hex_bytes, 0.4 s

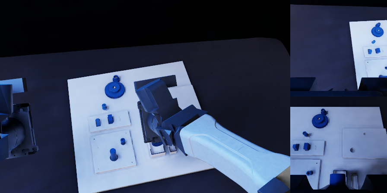R 28 731 400, -17 78 61, 97 2 24, 29. L -256 633 315, -10 78 62, 99 0 16, 23. Camera 823, 0 82 58, 100 0 0

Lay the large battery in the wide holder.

7618018667EF7C77ECFFF800800800800800800B15
